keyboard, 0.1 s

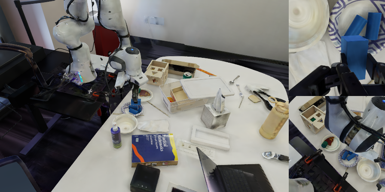R -51 838 930, 2 100 1, 6 -1 100, 31. Camera 984, 0 65 76, 100 0 0

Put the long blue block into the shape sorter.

> d6 r3 w12 x31
